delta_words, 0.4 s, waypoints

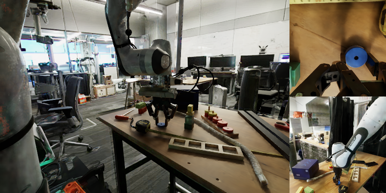R 66 264 626, 0 100 1, -91 0 42, 36. Camera 280, -1 22 98, 100 3 0

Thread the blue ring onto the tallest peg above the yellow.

R right 12 up 86 away 1 tipaway 0 close 35
